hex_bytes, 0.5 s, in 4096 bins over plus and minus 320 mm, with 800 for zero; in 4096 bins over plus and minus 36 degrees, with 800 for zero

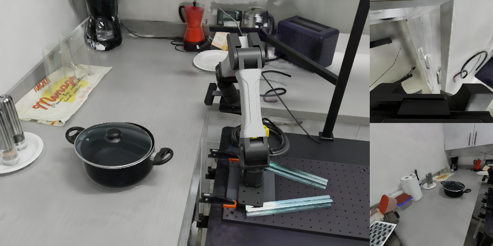R 257 846 1271, 38 85 37, 28 -48 83, 50. Camera 884, 0 58 81, 100 0 0

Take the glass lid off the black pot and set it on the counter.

7FF8017FD8037F780051C
